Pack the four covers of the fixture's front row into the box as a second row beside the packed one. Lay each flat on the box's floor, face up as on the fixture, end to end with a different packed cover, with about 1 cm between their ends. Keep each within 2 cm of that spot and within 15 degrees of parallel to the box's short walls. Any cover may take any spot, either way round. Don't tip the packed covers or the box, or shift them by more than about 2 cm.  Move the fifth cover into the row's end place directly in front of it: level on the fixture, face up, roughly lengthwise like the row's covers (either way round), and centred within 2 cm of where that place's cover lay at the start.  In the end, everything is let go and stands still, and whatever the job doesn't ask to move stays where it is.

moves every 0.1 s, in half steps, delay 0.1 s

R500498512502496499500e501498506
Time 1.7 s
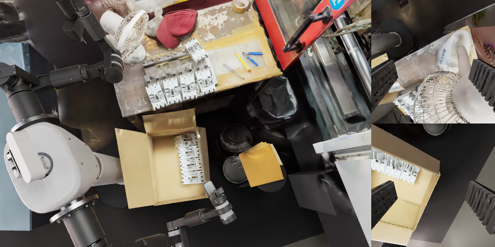C579 R531834224499600499550500413080e488821185 L383766407500600499518501598080e417763375

R496496544503488498500e502494520
R493486590510478497500e507484540
R485474635513466495500e511474561
R472460672518456491500e514462578
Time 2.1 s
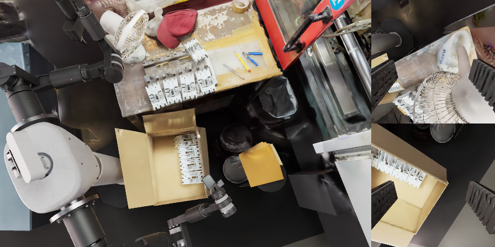C579 R531830241502600506563503422080e489817192 L383766407500600499519501598080e417763375

R453446703521448488500e514450590
R430434719520442486500e514438598
R405424724519438484500e513426604
R380420721518436480500e509416604
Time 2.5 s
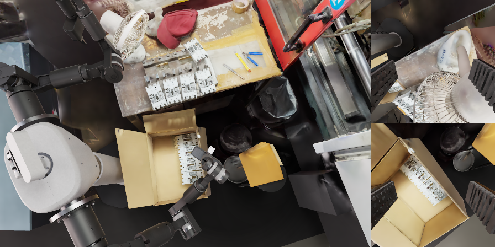C579 R519818285506597523589505455080e492805209 L383766407500600499519501598080e417763375

R359422705514436477500e504408600
R346430683512438477500e497400597
R344442656508442474500e493398590
R348458628505448474500e488400582
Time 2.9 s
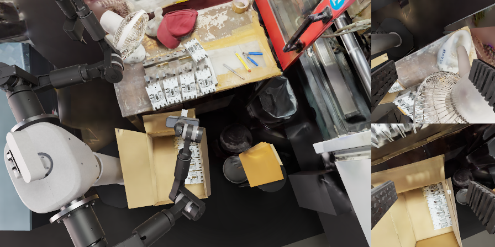C579 R489804324508593536600492498080e493786228 L383766407500600499519501598080e417763375

R360474602502454476500e482404571
R380488576499462475500e480412561
R404496557499470475500e479422550
R429502540499476479500e480436537
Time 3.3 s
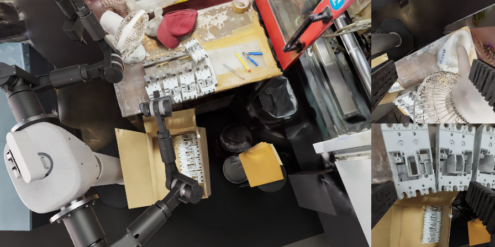C579 R465800341513591540593475526080e490769240 L383766407500600499519501598080e417763375

R451506527498482485500e485454525
R473506514498490489500e489472516
R487504505e495490508
R496502500
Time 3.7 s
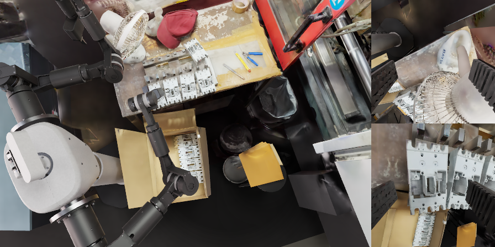C579 R459801345516590541589469534080e488761244 L383766407500600499519501598080e417763375

R497504499
R497504499
R496504498
R496504498
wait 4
R498508501500500500486
R498514501500500500486
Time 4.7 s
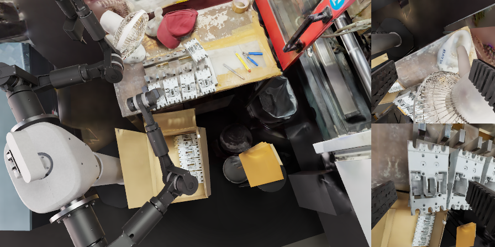C579 R458801345516590541589469534073e488761244 L383766407500600499519501598080e417763375

R497518499500500500493
R499518498
R500520500
R498520501
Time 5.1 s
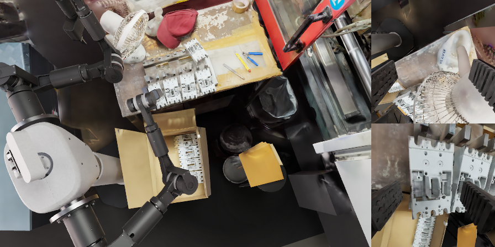C579 R458805345516590541589469534067e487763244 L383766407500600499519501598080e417763375

R499520498500502500500e506500494
R499518498e506498494
R502510499
R500510500
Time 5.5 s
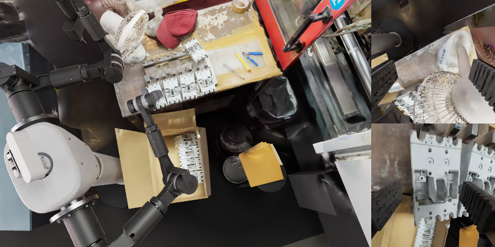C579 R457808345516590541589469533067e488764243 L383766407500600499519501598080e417763375

R500514500
R499512498
R500510500
R500510500
